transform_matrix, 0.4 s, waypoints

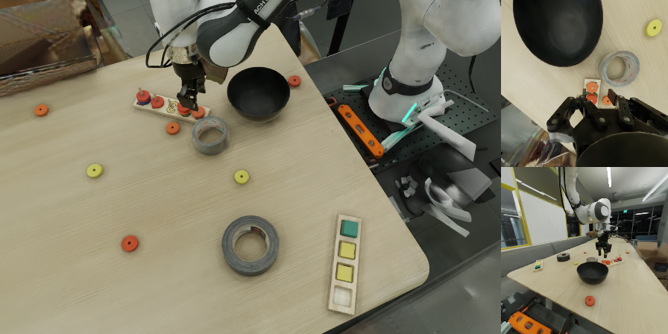R 543 -138 86, -2 0 -100, 60 80 -1, 53. Camera 627 436 795, -17 -43 -89, -93 38 0
matrix: -0.800 0.600 -0.024 0.543 0.600 0.800 0.001 -0.138 0.020 -0.014 -1.000 0.086; gripper: 0.053

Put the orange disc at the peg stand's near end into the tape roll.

matrix: -0.776 0.630 -0.005 0.548 0.630 0.776 0.001 -0.146 0.005 -0.002 -1.000 0.028; gripper: 0.052
